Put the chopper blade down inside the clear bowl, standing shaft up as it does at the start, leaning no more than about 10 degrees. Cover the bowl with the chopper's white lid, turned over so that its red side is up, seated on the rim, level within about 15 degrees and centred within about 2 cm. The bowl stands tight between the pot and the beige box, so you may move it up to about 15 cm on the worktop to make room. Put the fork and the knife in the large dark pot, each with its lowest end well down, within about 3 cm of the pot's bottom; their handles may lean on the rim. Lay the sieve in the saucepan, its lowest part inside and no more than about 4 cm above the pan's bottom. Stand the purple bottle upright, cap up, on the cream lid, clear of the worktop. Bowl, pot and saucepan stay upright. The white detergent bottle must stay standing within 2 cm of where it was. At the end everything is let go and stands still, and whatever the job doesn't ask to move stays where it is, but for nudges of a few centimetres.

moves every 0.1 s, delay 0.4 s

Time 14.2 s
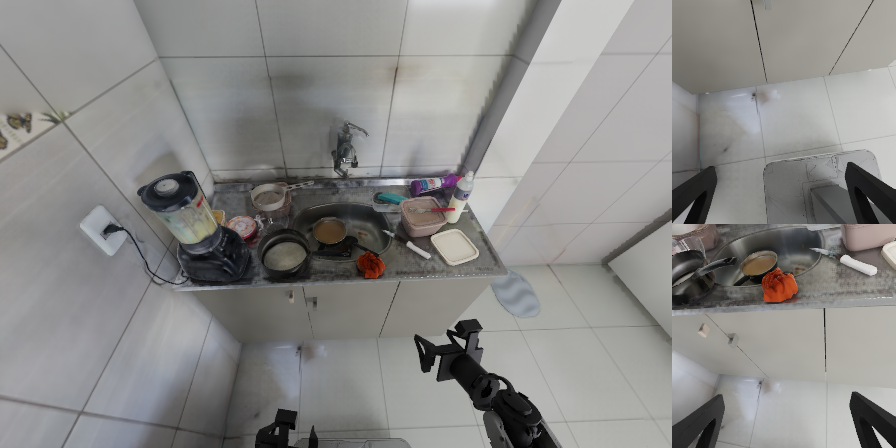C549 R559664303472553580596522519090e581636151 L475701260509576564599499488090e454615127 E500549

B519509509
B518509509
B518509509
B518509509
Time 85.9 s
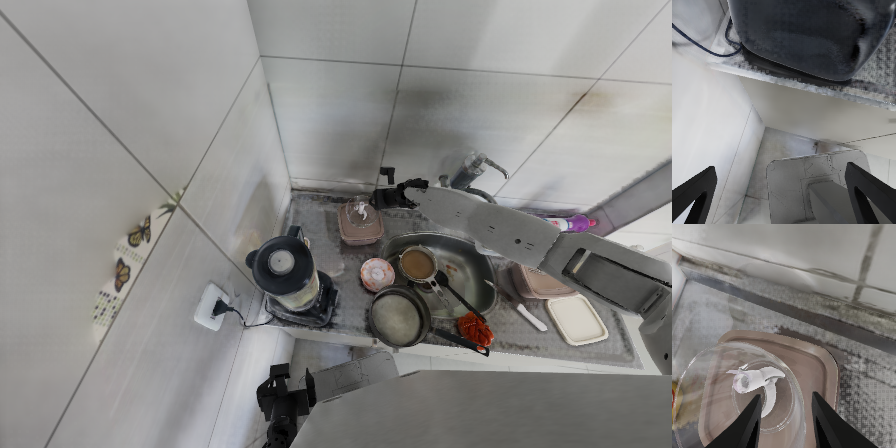C560 R535688381458580542590531530036e630616282 L471696248492576564599499513090e483609114 E485560

R499508498
R499505499
R500502499500500499495
R500499499500500499495
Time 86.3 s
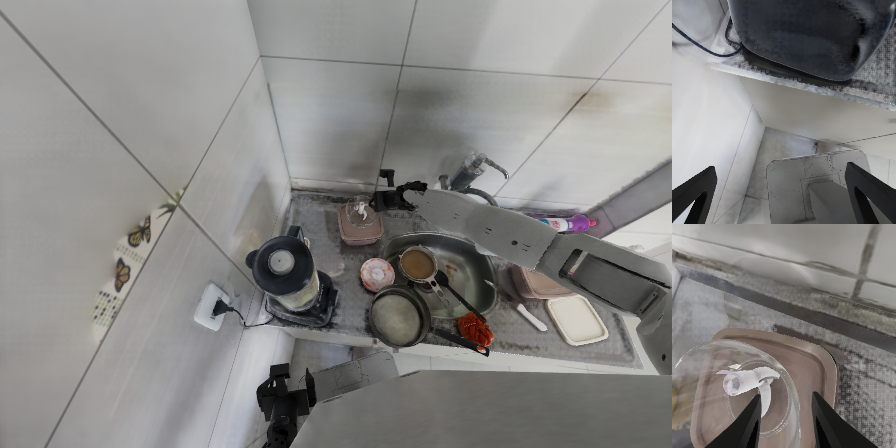C560 R535691381458580542590531530036e629617281 L471696248492576564599499513090e483609114 E485560

R499499499500499500490
R500499499500499500490
R500499500500500500490
R500499500500500500490
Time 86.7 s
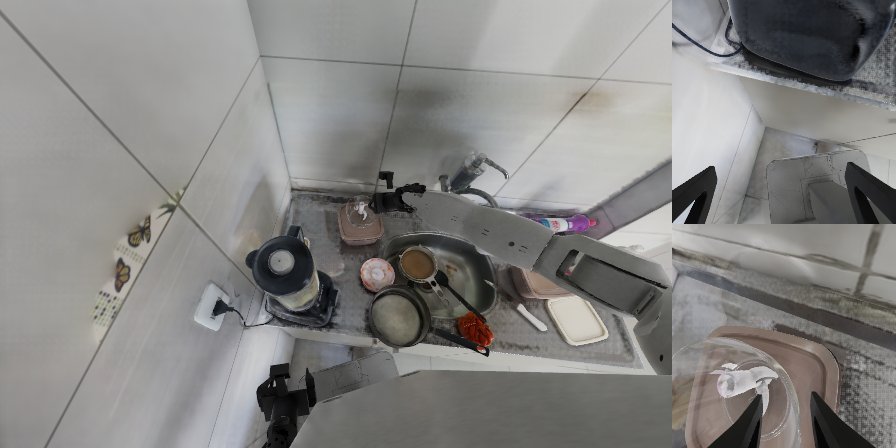C560 R535693380458581542590531529033e628618281 L471696248492576564599499513090e483609114 E485560

R500499500500500500490
R500499500500500500493
R500499500500500500495
R500499500500500500495
